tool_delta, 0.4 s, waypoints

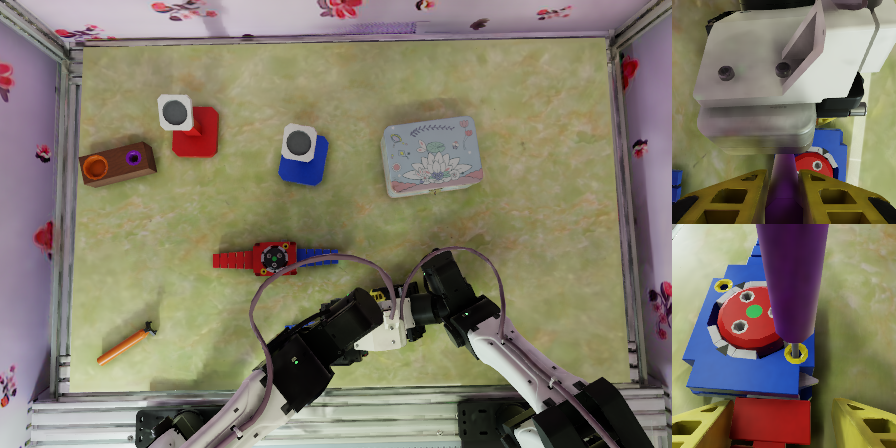R 75 849 -103, -80 58 -17, -18 4 98, 47. L 44 753 -103, 43 90 6, 13 1 -99, 13. Camera 862, 0 100 9, 100 0 0

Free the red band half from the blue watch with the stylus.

R497528497496499500499 L497500503499499499487
